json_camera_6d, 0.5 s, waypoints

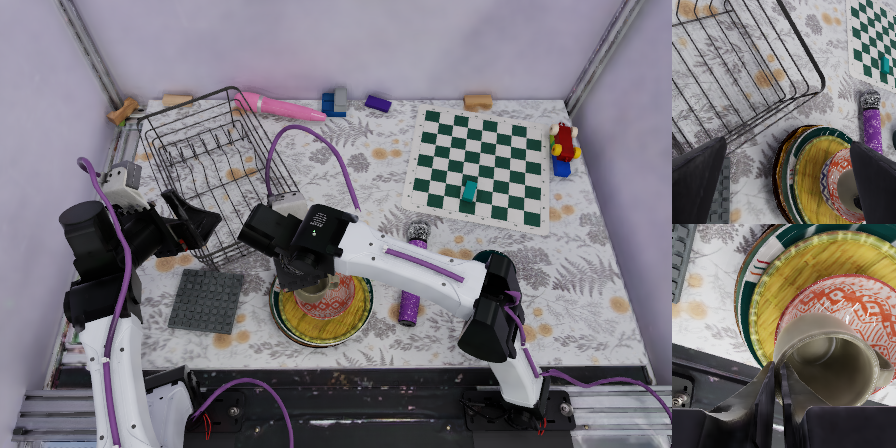R -72 100 884, -20 13 97, 95 -23 23, 6. L -240 -7 839, 38 -57 73, 83 -12 -54, 85. Camera 979, 1 -50 -87
{"right": {"position": [-0.072, 0.100, 0.884], "rotation": [-0.250, -0.965, 0.080, 0.947, -0.226, 0.228], "gripper": 0.006}, "left": {"position": [-0.240, -0.007, 0.839], "rotation": [-0.394, -0.814, -0.426, 0.835, -0.124, -0.536], "gripper": 0.085}}

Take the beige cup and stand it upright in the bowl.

{"right": {"position": [-0.053, 0.110, 0.902], "rotation": [-0.309, -0.946, 0.094, 0.946, -0.296, 0.128], "gripper": 0.000}, "left": {"position": [-0.240, -0.006, 0.840], "rotation": [-0.398, -0.815, -0.421, 0.834, -0.130, -0.536], "gripper": 0.086}}
